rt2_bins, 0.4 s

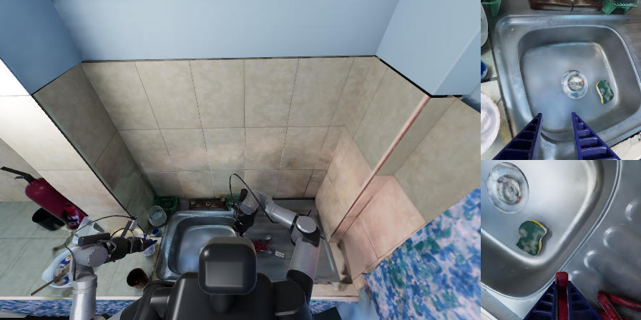R 379 -51 68, -8 26 -96, 54 -80 -26, 12. L 290 374 198, 54 -45 -72, -25 -90 37, 32. Camera -111 -69 1156, 70 1 -71, 0 -100 -2

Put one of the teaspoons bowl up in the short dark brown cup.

0 119 185 157 147 178 44 255 133 41 131 84 178 142 177
